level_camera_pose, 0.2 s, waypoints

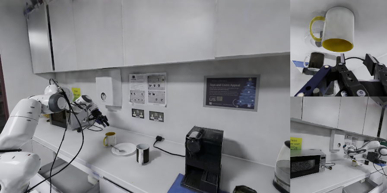R -339 403 1183, 66 70 -28, 33 7 94, 42. Camera 551, 0 13 99, 100 2 0
R415601546566570472533507594042

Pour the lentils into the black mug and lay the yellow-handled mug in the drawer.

R420600546561572468543504590042
